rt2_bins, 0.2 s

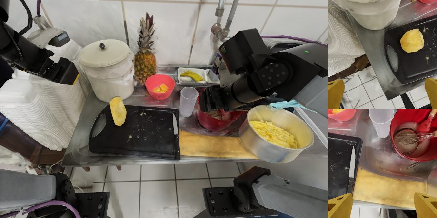R 225 -183 203, 51 3 -86, 7 -100 1, 67. L 283 273 265, 42 -18 -89, -40 -92 -1, 93. Camera -80 7 532, 66 -6 -75, -5 -100 4

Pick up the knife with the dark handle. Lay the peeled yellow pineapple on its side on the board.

0 122 139 116 128 127 129 74 129 125 123 127 128 115 0
